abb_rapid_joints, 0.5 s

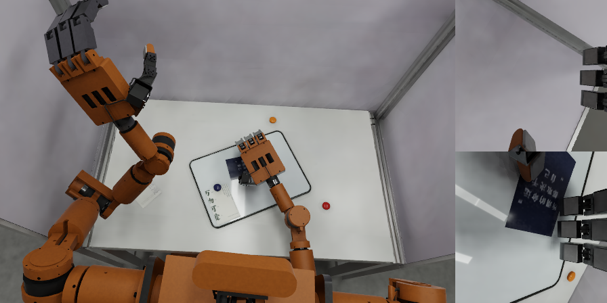R joints 101 -109 -98 -82 -110 -22 80, 504 -27 24, 3 -6 -100, -94 34 -5, 57, tips -134 -48 135, -157 -113 131, -135 -143 131, -112 -169 118. L joints -131 -82 -54 113 -80 63 -98, 521 296 638, 90 -24 -37, 32 93 18, 100, tips -132 47 138, -192 158 118, -169 189 118, -140 213 106. Camera 1 30 1214, 42 2 -91, 10 -99 2
T_ROB_R: MoveAbsJ [100.8,-109.1,-97.7,-81.8,-109.8,-21.6,80.1], vmax, fine, tool0;
T_ROB_R: g_MoveTo 57.2;
T_ROB_R: Set_thumb [-133.7,-48.5,134.9];
T_ROB_R: Set_index [-157.0,-113.4,131.1];
T_ROB_R: Set_middle [-134.7,-142.9,130.6];
T_ROB_R: Set_ring [-111.8,-169.1,118.0];
T_ROB_L: MoveAbsJ [-131.4,-81.7,-54.3,113.0,-80.2,63.5,-97.5], vmax, fine, tool0;
T_ROB_L: g_MoveTo 100.0;
T_ROB_L: Set_thumb [-131.9,47.2,138.2];
T_ROB_L: Set_index [-191.9,157.7,117.6];
T_ROB_L: Set_middle [-168.5,188.9,117.9];
T_ROB_L: Set_ring [-139.9,212.7,106.3];

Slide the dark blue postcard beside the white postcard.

T_ROB_R: MoveAbsJ [108.6,-95.7,-102.1,-80.5,-98.3,-33.2,86.8], vmax, fine, tool0;
T_ROB_R: g_MoveTo 56.5;
T_ROB_R: Set_thumb [-133.6,-48.4,135.0];
T_ROB_R: Set_index [-157.4,-113.5,130.3];
T_ROB_R: Set_middle [-135.4,-143.5,130.5];
T_ROB_R: Set_ring [-112.4,-169.7,117.9];
T_ROB_L: g_MoveTo 99.1;
T_ROB_L: Set_index [-192.3,157.9,117.2];
T_ROB_L: Set_middle [-168.6,189.0,117.8];
T_ROB_L: Set_ring [-139.4,212.3,106.6];
